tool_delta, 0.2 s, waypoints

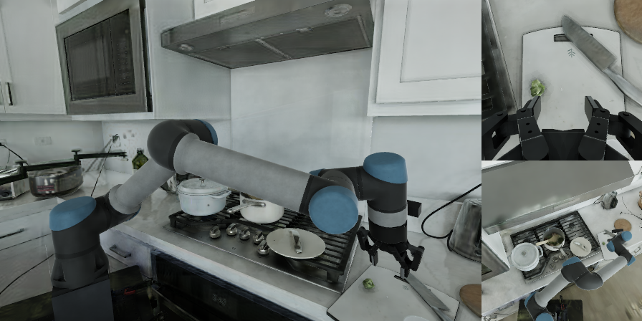R 370 360 529, 26 94 22, 64 0 -77, 55. Camera 475, 0 17 99, 100 1 0

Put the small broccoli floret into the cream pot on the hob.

R500492507502498501493
